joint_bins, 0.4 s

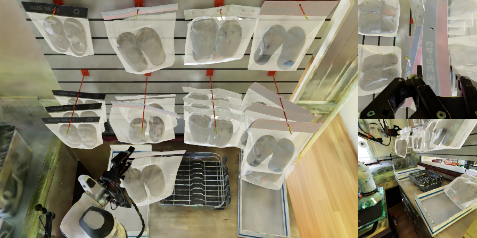R joints 17 -33 24 -129 -82 115 8, 474 188 618, 87 -49 0, 0 -1 -100, 41. Camera -16 2 1504, 59 2 -80, 3 -100 0

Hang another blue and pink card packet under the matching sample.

130 133 131 133 127 127 127 2
